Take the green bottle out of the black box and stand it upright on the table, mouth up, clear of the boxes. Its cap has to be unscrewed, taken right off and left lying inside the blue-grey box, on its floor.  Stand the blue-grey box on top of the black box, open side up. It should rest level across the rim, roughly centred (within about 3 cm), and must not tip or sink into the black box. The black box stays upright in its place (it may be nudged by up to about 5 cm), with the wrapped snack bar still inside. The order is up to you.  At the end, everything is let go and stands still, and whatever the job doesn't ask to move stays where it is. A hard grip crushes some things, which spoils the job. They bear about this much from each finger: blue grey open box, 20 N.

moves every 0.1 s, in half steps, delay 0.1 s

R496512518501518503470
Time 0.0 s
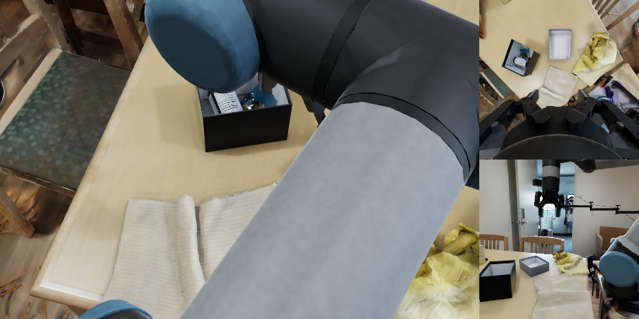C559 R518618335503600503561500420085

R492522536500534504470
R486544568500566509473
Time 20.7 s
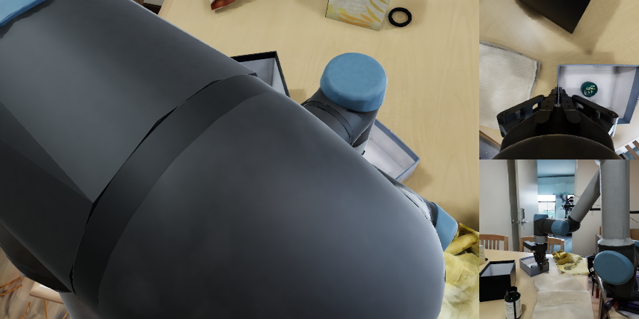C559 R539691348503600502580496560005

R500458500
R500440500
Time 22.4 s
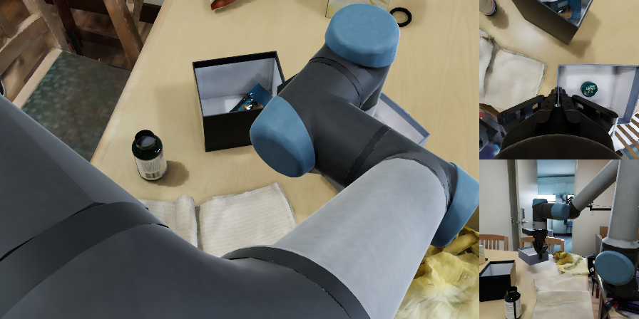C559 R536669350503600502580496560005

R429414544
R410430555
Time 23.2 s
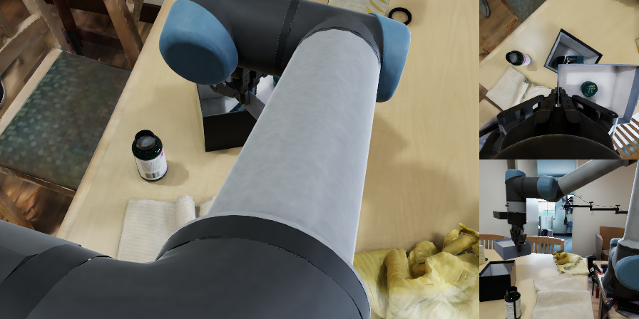C559 R501654371503600502580496560005

R422542545
R451548530
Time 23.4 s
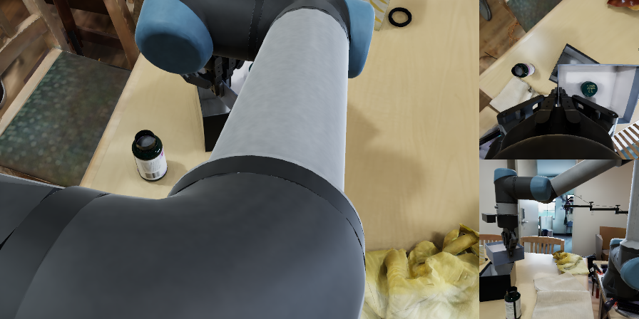C559 R494657376503600502580496560005

R468546521
R490534508
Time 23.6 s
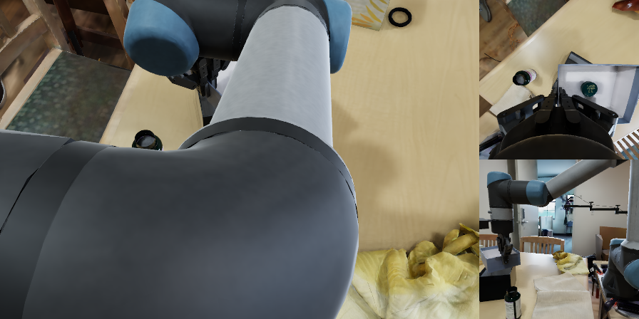C559 R491661378503600503580496560005

R495522502
R499510497
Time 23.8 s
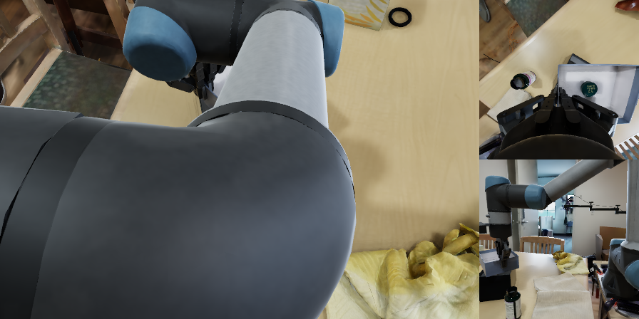C559 R490663378503600503580496560005

R499508497
R499506497
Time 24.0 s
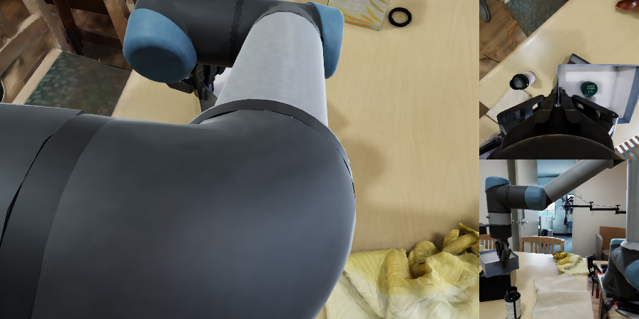C559 R490664378503600503580496560005

R501504498
R501504498
R501504498
hold
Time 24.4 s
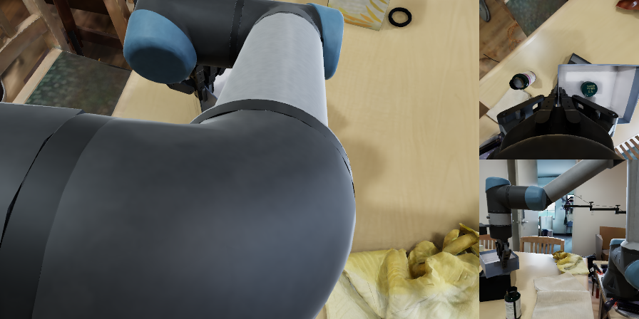C559 R490664378503600502580496560005

hold
hold
R500502500500500500522
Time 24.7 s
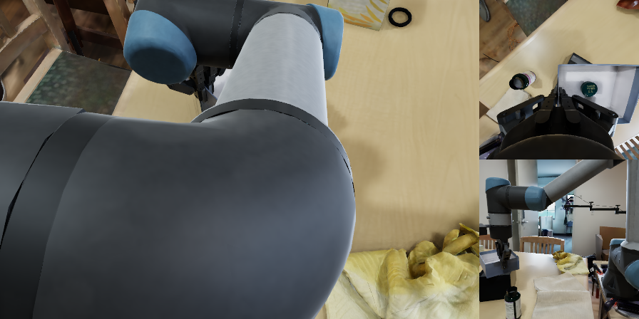C559 R490664378503600502580496560005

R500500500500500500522
R500490500500500500519
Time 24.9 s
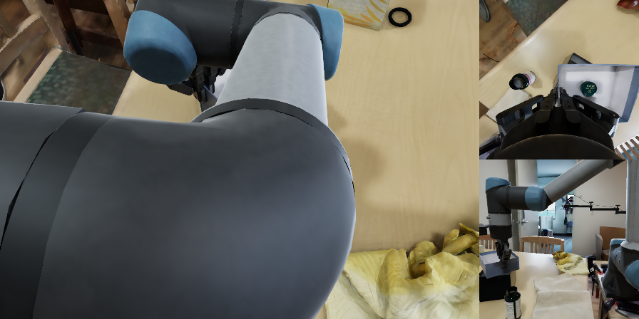C559 R490664378503600502580496560019

R498480499500500500507
R499450502
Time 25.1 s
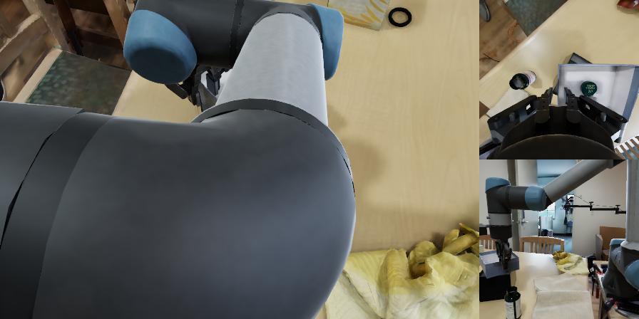C559 R490663378503600502580496560026

R499426502
R501394503503500499540
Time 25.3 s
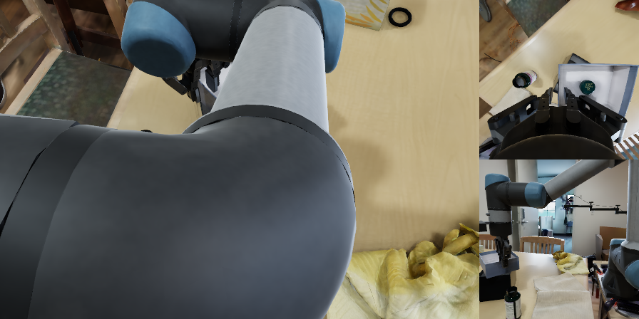C559 R490657378503600502580496560026

R500382500503500499540
R499392502503500499540
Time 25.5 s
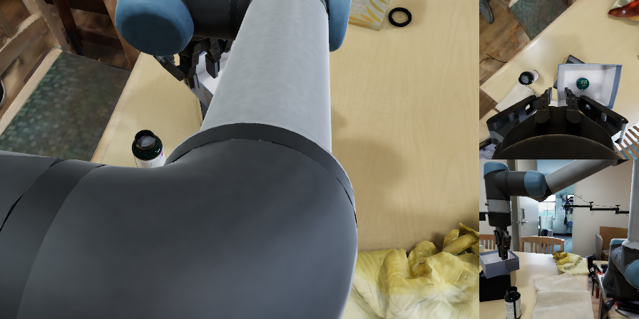C559 R490647378504600502580496560041

R499414502500500500540
R499452502500500500533
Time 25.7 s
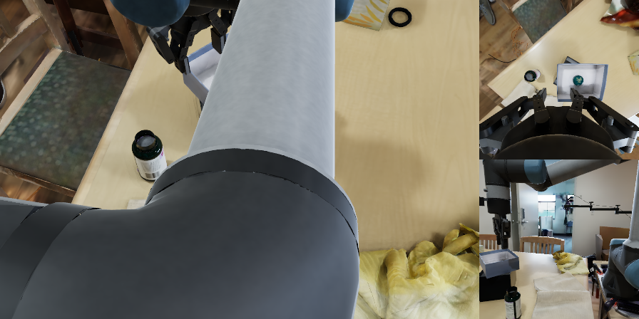C559 R490640378504600502580496560064

R499476502500500500521
R500494500502500501509
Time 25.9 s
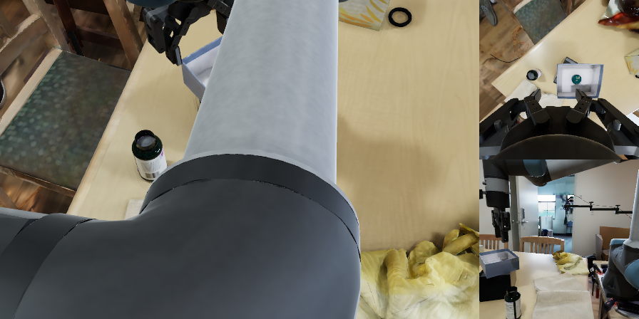C559 R490637378504600502580496560085

R500494500
R500496500
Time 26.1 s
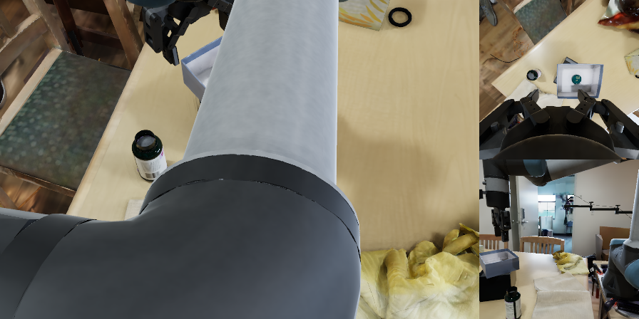C559 R490637378503600502580496560085

hold
hold
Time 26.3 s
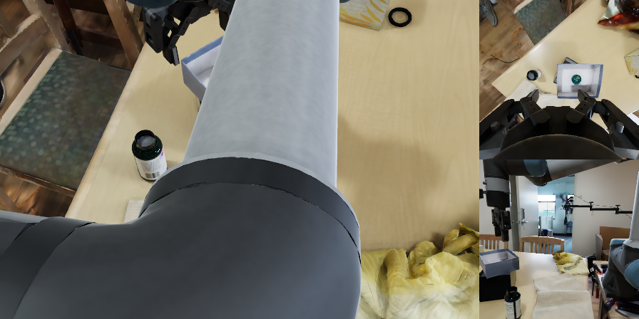C559 R490637378503600502580496560085

hold
hold
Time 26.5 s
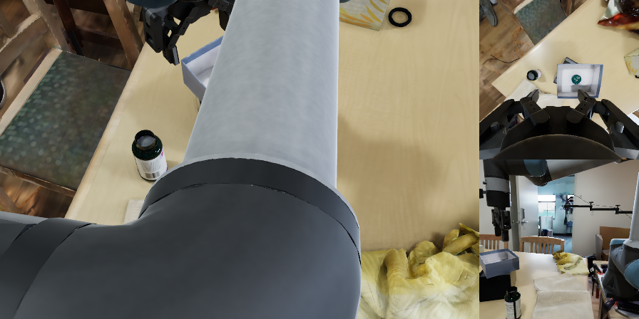C559 R490637378503600502580496560085

hold
hold
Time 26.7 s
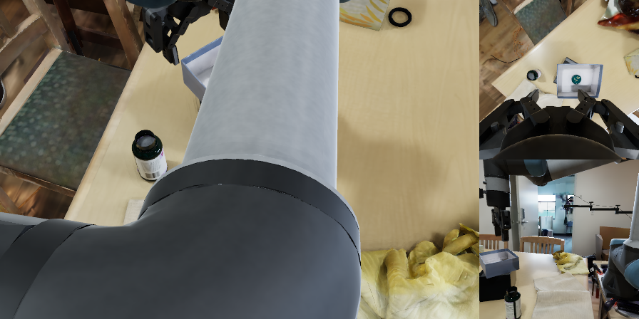C559 R490637378503600503580496560085

hold
hold
